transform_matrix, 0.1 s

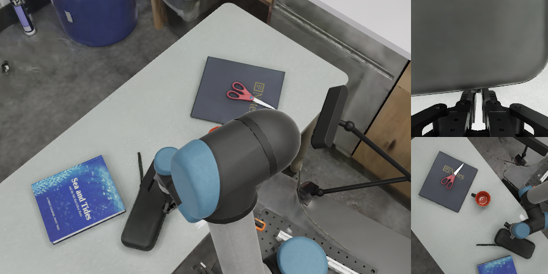R 397 -51 34, 1 -1 -100, 15 -99 1, 7. Camera 51 342 1304, 26 -43 -86, -85 -52 0
matrix: 0.988 0.151 0.008 0.397 0.151 -0.988 -0.008 -0.051 0.007 0.009 -1.000 0.034; gripper: 0.007

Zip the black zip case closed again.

matrix: 0.988 0.152 0.002 0.398 0.152 -0.988 -0.003 -0.052 0.002 0.004 -1.000 0.033; gripper: 0.000
